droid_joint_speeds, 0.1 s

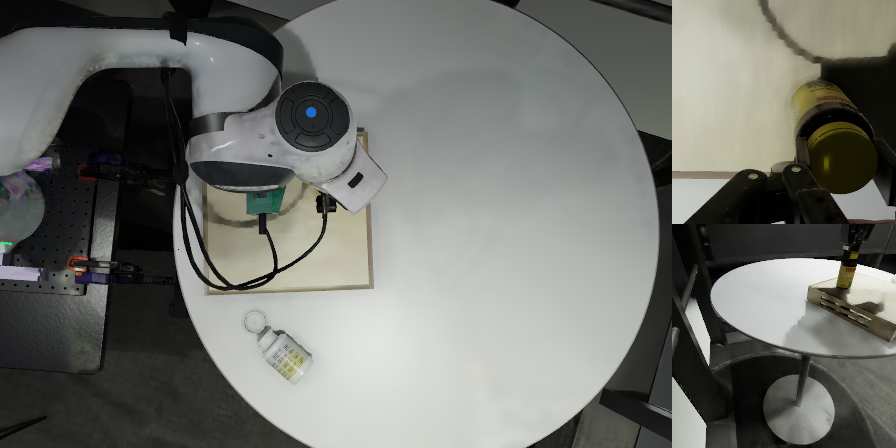R joints -1 20 8 -103 -1 122 2, 640 68 158, 0 0 -100, -11 99 0, 40. Camera 666 -72 996, -1 7 -100, 100 7 0

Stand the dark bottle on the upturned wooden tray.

[-0.03, -0.10, -0.01, 0.09, 0.03, -0.21, -0.05, 0.08]
